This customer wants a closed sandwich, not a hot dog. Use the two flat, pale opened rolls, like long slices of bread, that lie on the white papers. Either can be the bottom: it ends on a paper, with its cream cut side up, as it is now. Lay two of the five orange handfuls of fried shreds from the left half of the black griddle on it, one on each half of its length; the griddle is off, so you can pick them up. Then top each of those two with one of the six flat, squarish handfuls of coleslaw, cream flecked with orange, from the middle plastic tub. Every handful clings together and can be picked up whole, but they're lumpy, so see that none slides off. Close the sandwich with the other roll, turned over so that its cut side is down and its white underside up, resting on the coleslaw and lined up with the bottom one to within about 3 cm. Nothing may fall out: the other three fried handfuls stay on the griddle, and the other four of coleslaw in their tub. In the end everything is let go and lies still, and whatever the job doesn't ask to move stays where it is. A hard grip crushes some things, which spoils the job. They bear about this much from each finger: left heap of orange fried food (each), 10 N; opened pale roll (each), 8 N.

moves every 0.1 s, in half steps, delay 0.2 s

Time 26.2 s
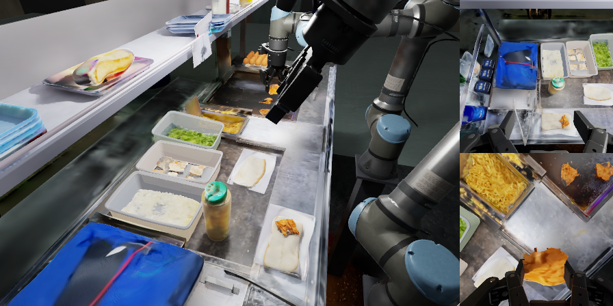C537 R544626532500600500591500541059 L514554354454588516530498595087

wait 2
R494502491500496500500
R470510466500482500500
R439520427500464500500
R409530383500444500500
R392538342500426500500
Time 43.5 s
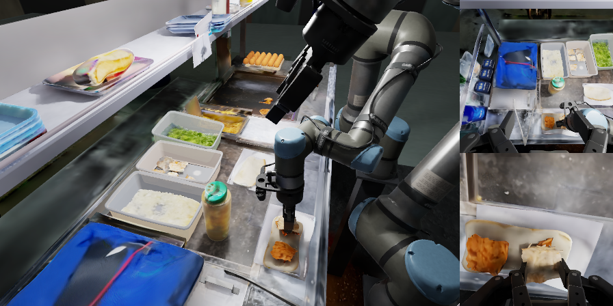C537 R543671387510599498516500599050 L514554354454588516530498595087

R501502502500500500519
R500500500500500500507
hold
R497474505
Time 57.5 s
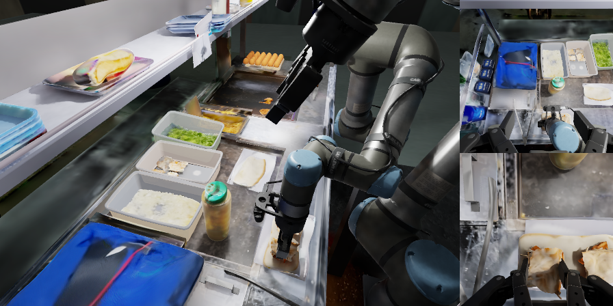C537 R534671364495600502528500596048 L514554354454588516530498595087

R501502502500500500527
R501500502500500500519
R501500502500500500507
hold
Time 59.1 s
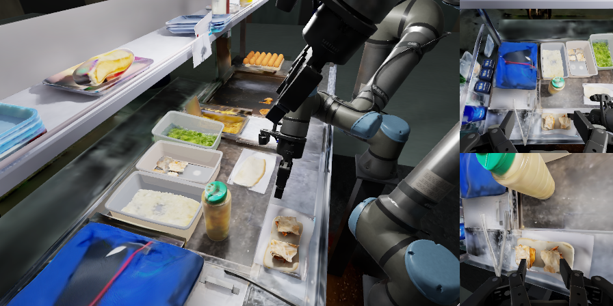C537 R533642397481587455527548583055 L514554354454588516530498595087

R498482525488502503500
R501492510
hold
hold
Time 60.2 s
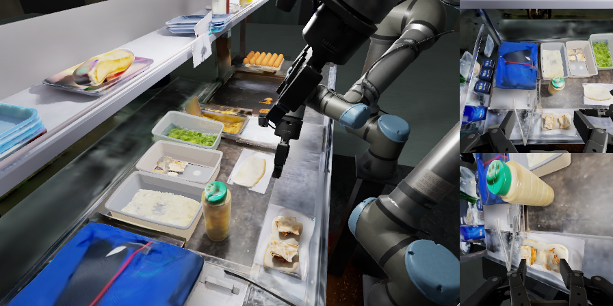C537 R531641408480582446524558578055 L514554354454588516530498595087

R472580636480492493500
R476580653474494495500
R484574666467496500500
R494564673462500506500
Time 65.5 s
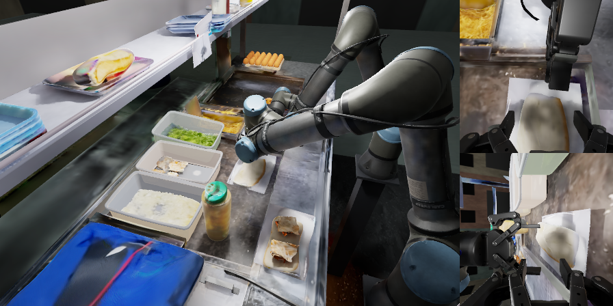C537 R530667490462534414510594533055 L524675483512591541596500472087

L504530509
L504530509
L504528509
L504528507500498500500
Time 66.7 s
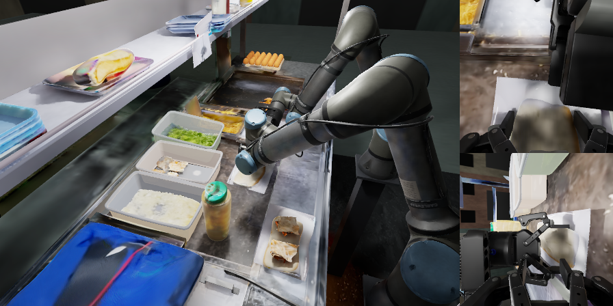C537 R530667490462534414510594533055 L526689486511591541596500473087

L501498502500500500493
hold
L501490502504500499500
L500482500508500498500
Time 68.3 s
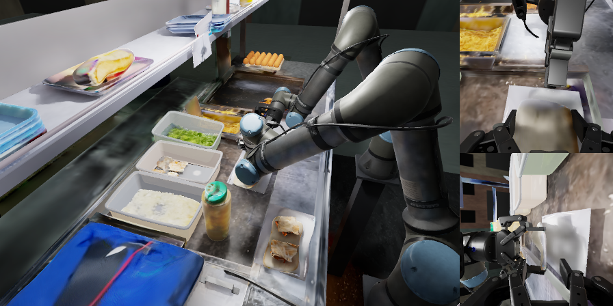C537 R530667490462534414510594533055 L525675484516579559596500473080

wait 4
R496504493500498500484
R493506483500498500484
R490508478500498500484
R490508478
R492510477
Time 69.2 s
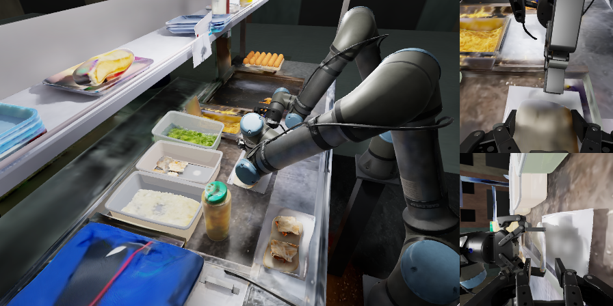C537 R529668488462534414509594533038 L525675484516579559596500473080

R491510475
R491510475
R492510477
R492510477
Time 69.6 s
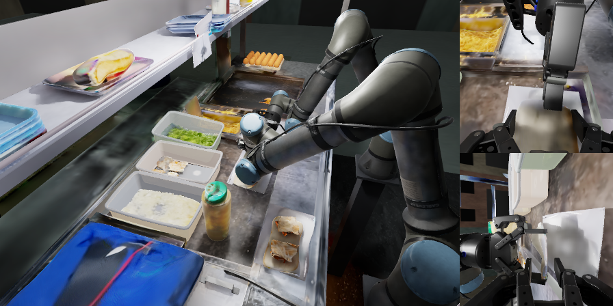C537 R527670483463534414509594533038 L525675484516579559596500473080

R492510477499498498500
R492508479499498498489
R492506484500498500489
R495504489500500500489
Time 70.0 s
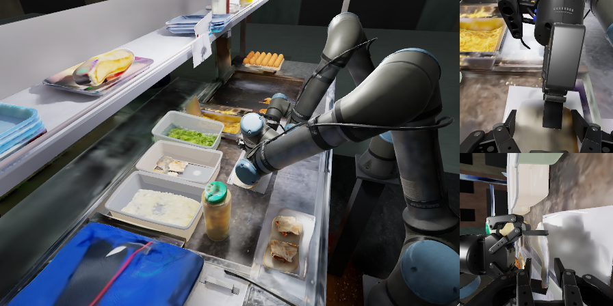C537 R526671479464534413510594533038 L525675484516579559596500473080

R496504491
R499502496500500500489 L500500500500500500507
R499500498500500500489 L500500500500500500507
R500498500501500502490 L498492494500500500507
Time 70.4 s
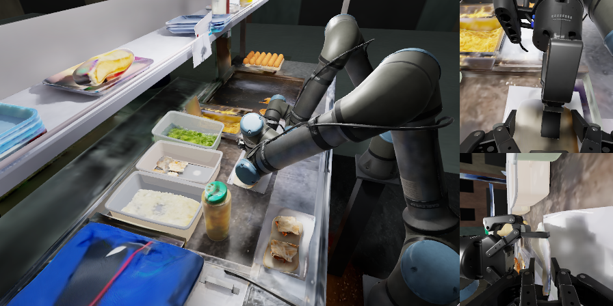C537 R525672477464534413510594533028 L525675484516579559596500473081

L497486488
R500494500504500499500 L493480483
R499490498507500496500 L493480481
R498476494515502494500 L491470467496500501500
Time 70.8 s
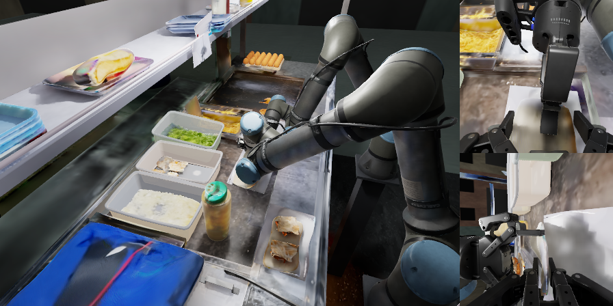C537 R525672477464534413510594533017 L525673483516579559596500473087

R497466490521502492500 L490460453490502503500
R496448486531502486500 L487440427485502504500
R496436485537500484500 L485428411485502504500
R493416481541500483500 L487422396486502504500
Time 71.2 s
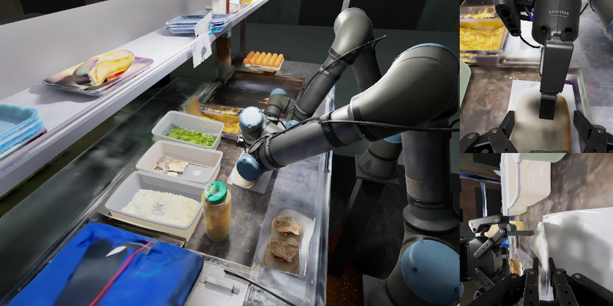C537 R525667476465547419516588545017 L523666475516582555596500472087

R490406478539502483500 L490426393486502504500
R493392473539502483500 L494428392485502506500
R497388472539502483500 L494426392485502506500
R504384468541500483500 L494426392487504506500
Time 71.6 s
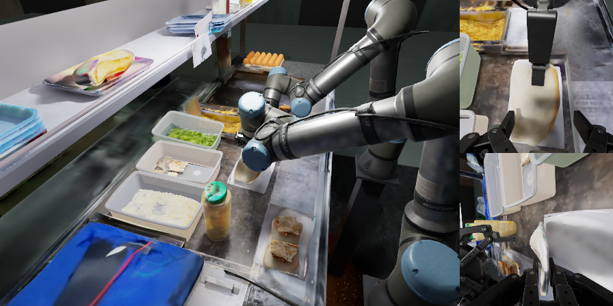C537 R524651472472570434526571565017 L521651456514587547596500471087

R509384464541502483500 L492426390486504504500
R522390459540496487500 L492426392486502504500
R530396459537492490500 L492426392485502504500
R527430470526490495500 L494446423489502505500
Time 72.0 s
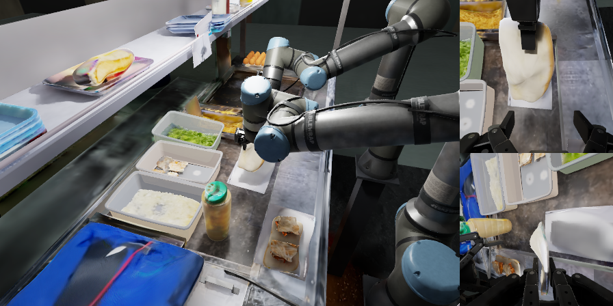C537 R525630466481587455533549581017 L521638436512592538595500469087

R518458483514492498500 L495466452493502504500
R512482491506492500500 L497482474
R512480491506492500500 L497480472
R512480491507492502500 L497480472496500501500
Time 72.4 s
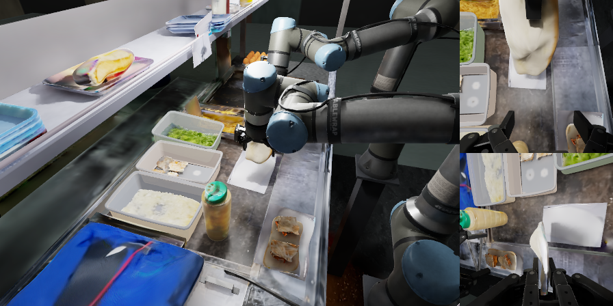C537 R530621461486593465529537588017 L520630424511594533595500468087

R512480491507492502500 L497480472
R511480489507492502500 L497480472496502501500
R510480489508494500500 L497480472496502501500
R507486494504496501500 L497488482
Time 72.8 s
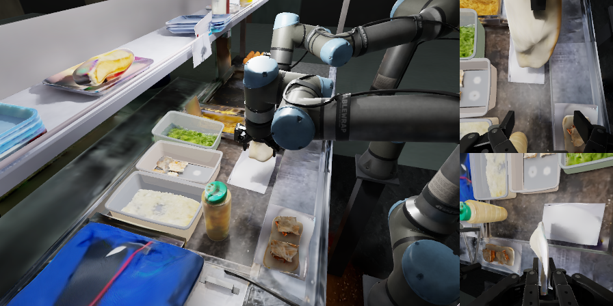C537 R532618459487594469524533591017 L520627419510594531595500468087

R505488495502494501500 L497488482
R509488496503492503500 L499486480498500501500
R511486493505490503500 L499480471
R511484493505490503500 L497480474496500501500
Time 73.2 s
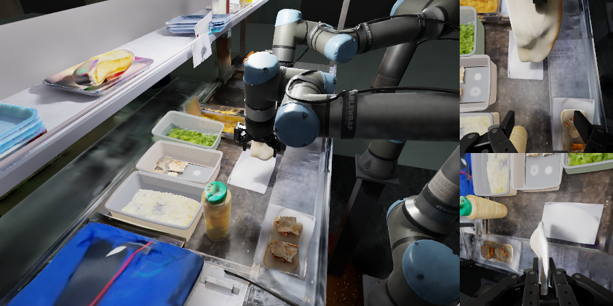C537 R534616458489595471520531593017 L519624416510595530595500467087

R508486492504490501500 L497480472
R510486491504490501500 L497480474496500501500
R510486491505492503500 L497480472496502501500
R510486491503492503500 L497480472494502502500
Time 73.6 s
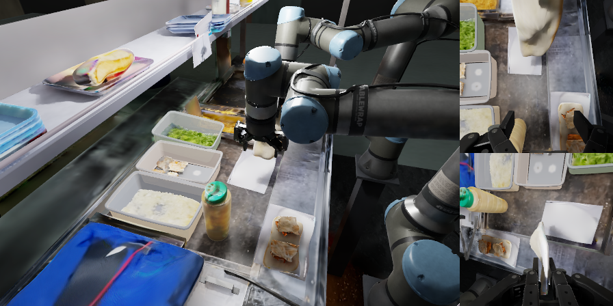C537 R536614457490596474514528595017 L519621411510596528595500467087

R509486494503490503500 L497482472
R509490494503488503500 L497482472496500501500
R507488494503488503500 L497480472
R507490494501490504500 L497480472496500501500
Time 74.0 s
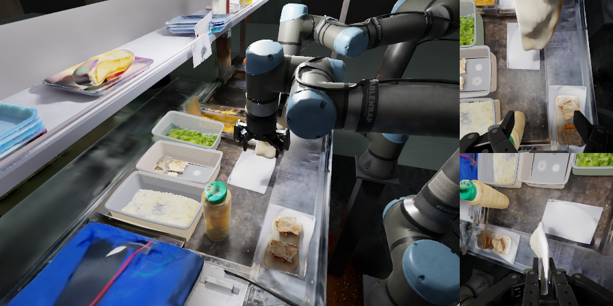C537 R538613456490596475508526596017 L519617406509596525594500467087

R507490496501490502500 L499480471
R507490494503490503500 L497482472496500501500
R507492494503490503500 L497480472497502503500
R507490494503490503500 L497480474
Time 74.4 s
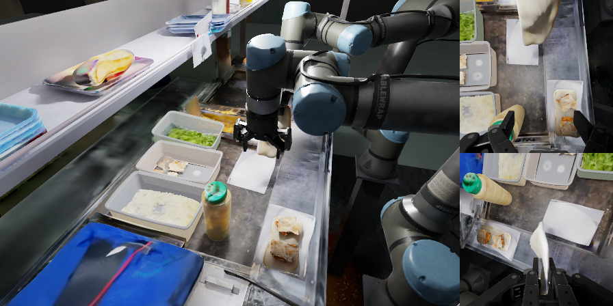C537 R539611455491597476501525597017 L519614401509597523594500467087

R503492497501494502500 L499486482
R503494497501494502500 L499488482
R501494498501492504500 L499486480
R503492497501488504500 L497480472
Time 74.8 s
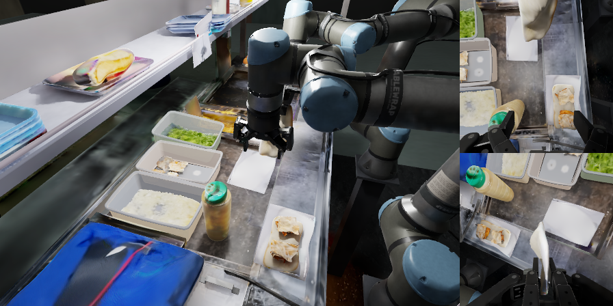C537 R540610454491597476496523597017 L519611397508597522594500466087

R505494497501488504500 L497480472
R505492497501490504500 L497480472
R505492497501490504500 L497480474
R503494497501490502500 L497480474
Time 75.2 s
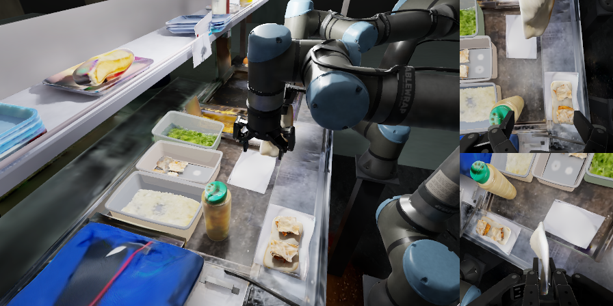C537 R541609453490597476488522597017 L518608392508597522594500466087

R503494497501490502500 L499482471
R503494497499490504500 L499482471
R501496498501490504500 L499480471
R501496498501490504500 L497480474
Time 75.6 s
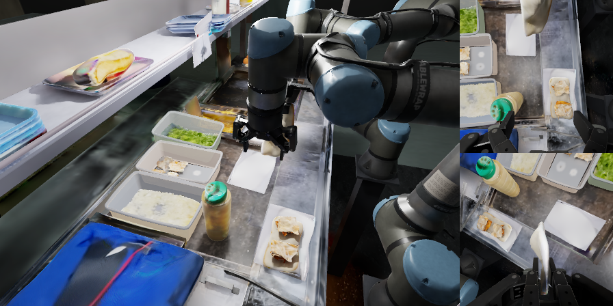C537 R542609453491597476482522596017 L518605387508597522594500466087

R501496498501490504500 L497480472
R501496498501488504500 L497480472
R502496499501488504500 L499480471
R502496499501490502500 L499480473
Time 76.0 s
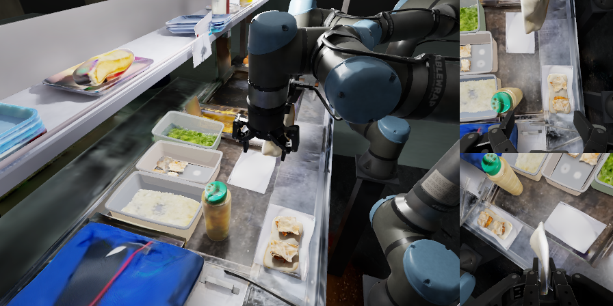C537 R542608452490597476475521595017 L518601382508597522594500466087

R501496498501490504500 L499482473
R501496498501494502500 L497488482
R499496498501494502500 L497488482
R500498500501494502500 L499484480
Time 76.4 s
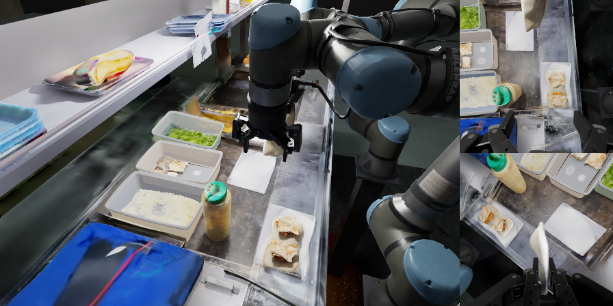C537 R543608452490597477469519593017 L518598378508597522594500466087

R498496501501490504500 L497480472
R500498500501490504500 L499480471
R500498500501490504500 L497482474
R500498500501492502500 L498484476
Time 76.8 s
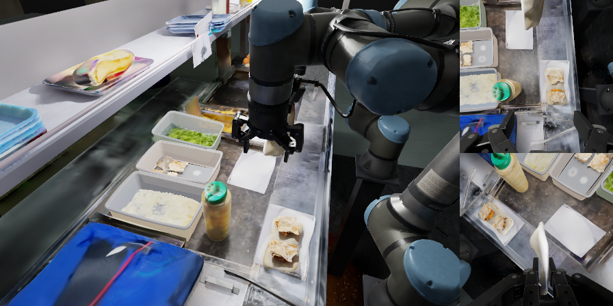C537 R543608452490597477464518591017 L517595374508597522594500466087

R500498500501492502500 L499486480
R500498500501494502500 L499486480
R499498498499494502500 L499488482
L499490488
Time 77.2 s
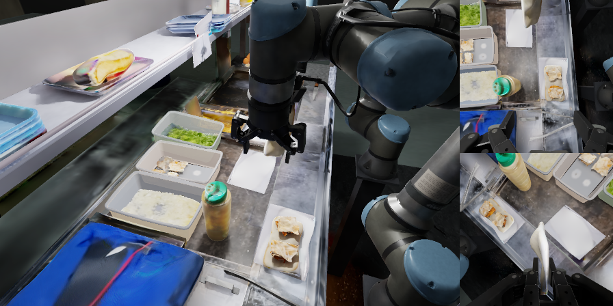C537 R543608452491597477459518590017 L517592370508597522594500466087

R500498500499496502500 L499492490
L499492490
R501498502501496502500 L498492486
L499492488
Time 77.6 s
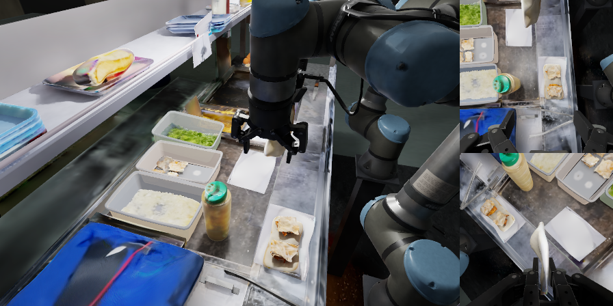C537 R543608452490597476457518588017 L517591368508597522594500466087

L499492488
R499498498501496502500 L499492490
L497494490
L498494492
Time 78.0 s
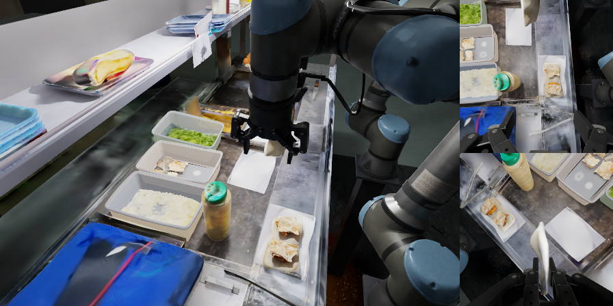C537 R543608452490597476456517588017 L517589366508597522594500466087

L498496492
R500500500500498500500 L498496494
L498496494
R500500500500496500500 L498498494
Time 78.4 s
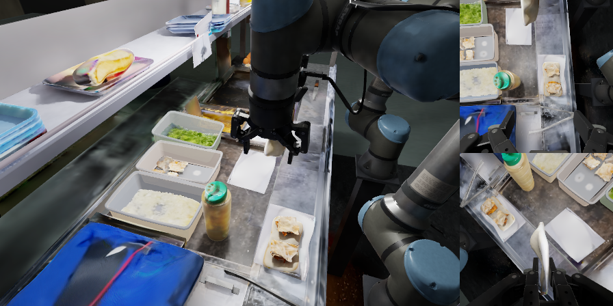C537 R543608452490597476455517587017 L517588365507597522594501466087

L498498494
L498498494
L498496494
R500500500501498502500 L498498494
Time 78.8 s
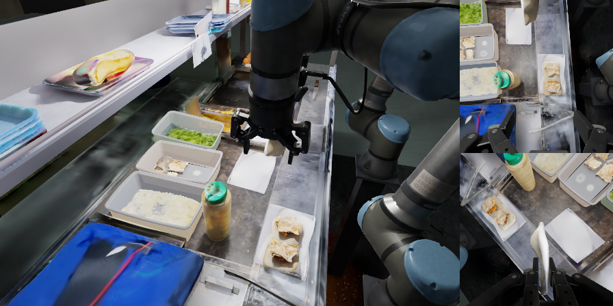C537 R543608452490597476453517587017 L517588364507597522594501466087

L498498494
L498498494
L498496494
R500500500500498500500 L498496494
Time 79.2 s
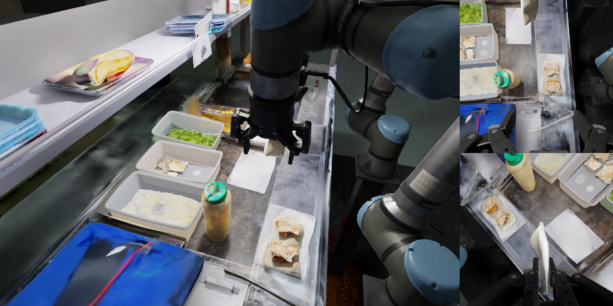C537 R543607452490597476452516586017 L517587363507597522594501466087

L498498494
hold
hold
hold
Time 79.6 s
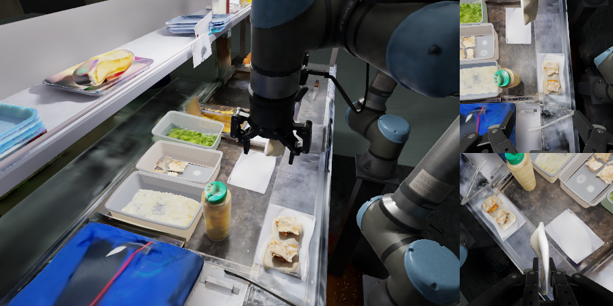C537 R543608452490597476452516586017 L517587362507597522594501466087

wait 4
R499502498500498500500
R493506489499492502500
R484512477498484507500
R474520465495476512500
R470528456494468516500
R465532447493462520500
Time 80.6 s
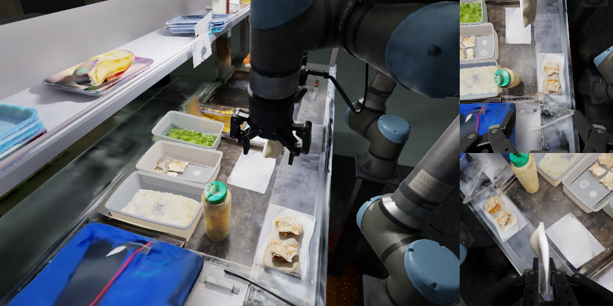C537 R540609449488596474444515581017 L517587362508597522594500466087

R465536437492456523500
R463540429491450527500
R463544423492444531500
R466544420493442535500
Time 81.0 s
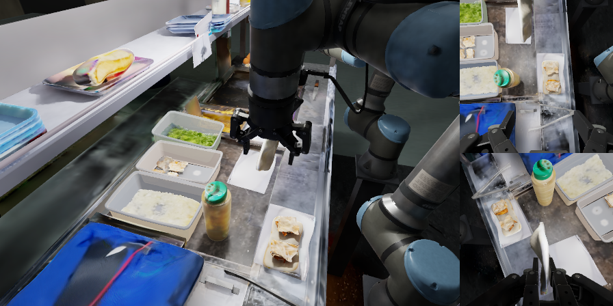C537 R533615438482592464423509563017 L517587362508597522594500466087

R472544416493440537500
R478544417492438541500
R486544415493436543500
R493542417494434547500
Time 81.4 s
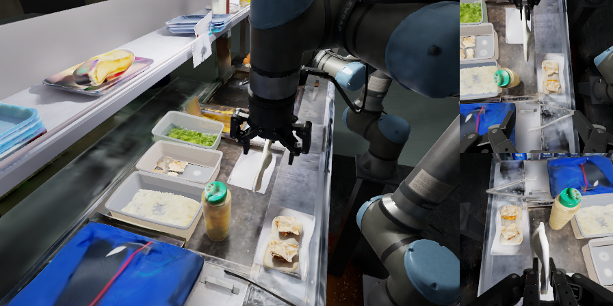C537 R527622423477585452405490529017 L517587362508597522594500466087

R501540419494434549500
R509538425493436552500
R518534429495440553500
R524532436495442553500
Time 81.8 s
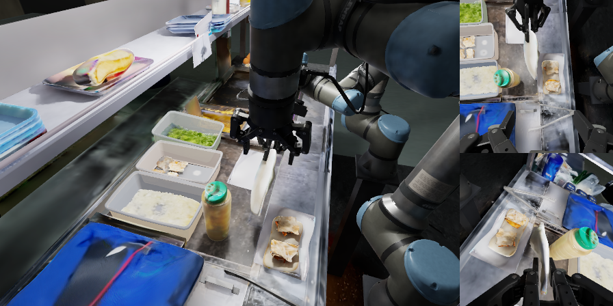C537 R526629408474574438409460490017 L517587362508597522594500466087

R530528440495446553500
R534526448495448551500
R537520453497452550500
R537518461498456548500
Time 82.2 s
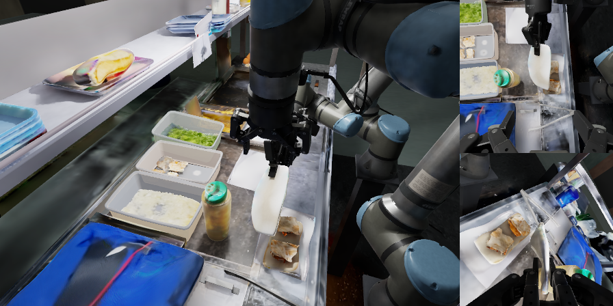C537 R531634397475563427436432464017 L517587362508597522594500466087

R539516467497462544500
R537514474496468538500
R534510479496474532500
R529508484499478527500
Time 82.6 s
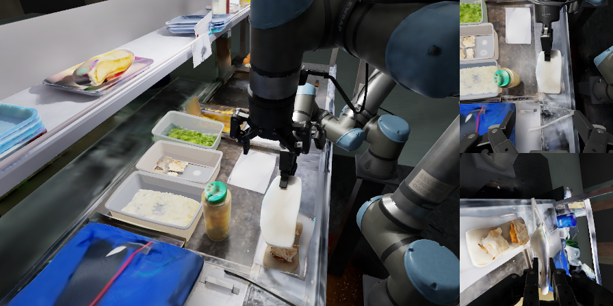C537 R537637390477554419470417453017 L517587362508597522594500466087

R524506489499484521500
R515506494499490513500
R508504498
R504504499
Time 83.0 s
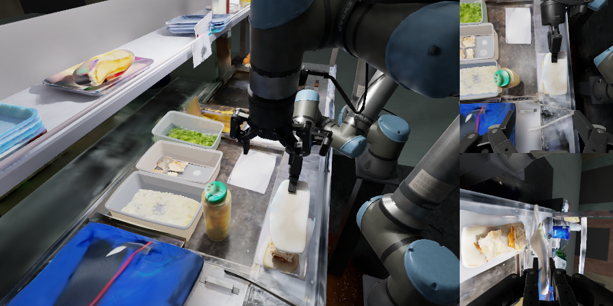C537 R541637388478550416488413452017 L517587362508597522594500466087

hold
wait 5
R500510500498500501500
R500520500494502502500
R499528502494502502500
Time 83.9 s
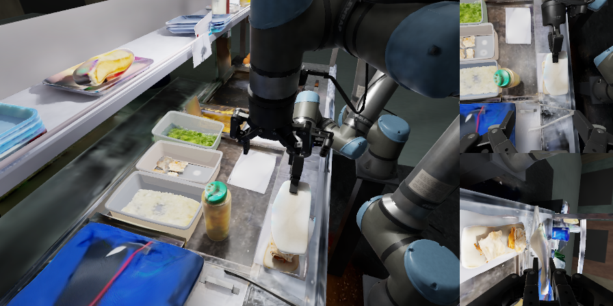C537 R542638388479550416488413452017 L517587362508597522594500466087

R499530504494502502500
R499528504494502502500
R501530502492502502500
R499528502492502502500
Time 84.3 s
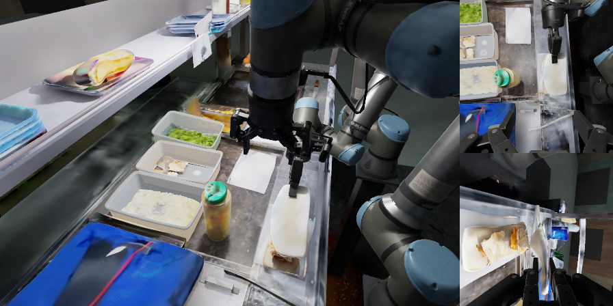C537 R542643388477546414489411456017 L517587362508597522594500466087

R499530502492502502500
R499530504494502502500
R501530504494502502500
R501530504494502502500
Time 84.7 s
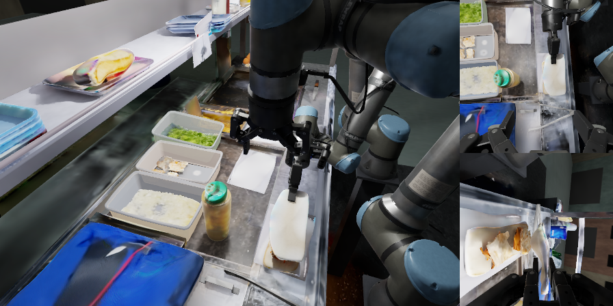C537 R542648388476541412490409460017 L517587362508597522594500466087

R499530502492502502500
R499526502
R499520502
R498512501500500500523
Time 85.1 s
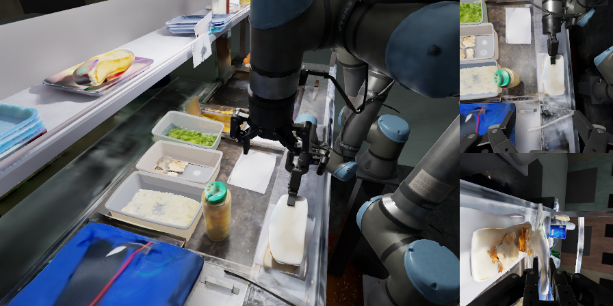C537 R542654389474537411490407464017 L517587362508597522594500466087

R498510501500500500523
R497516495514500498523
R496524491528500495511
R497516490524500496500
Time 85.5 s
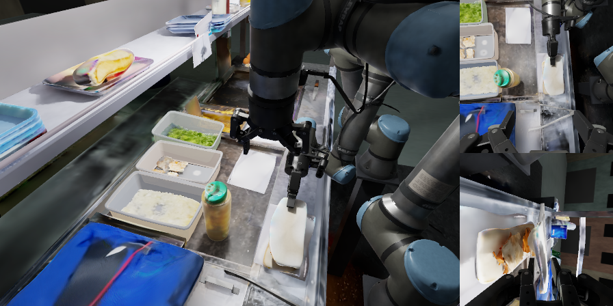C537 R542656389475539412490408462040 L517587362508597522594500466087

R499516498523500494500
R498518501527500493500
R500518508528500495500
R502512516516500498500
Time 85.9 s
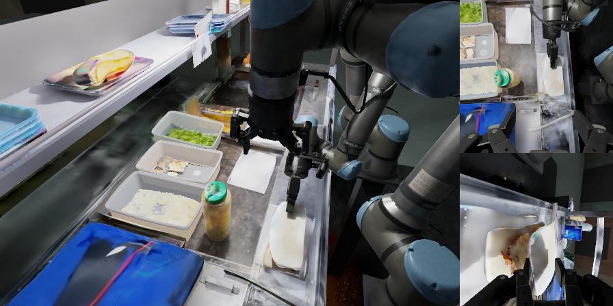C537 R542661388477556420486417446041 L517587362508597522594500466087

R504508524
R505506528
R505506528
R505506528
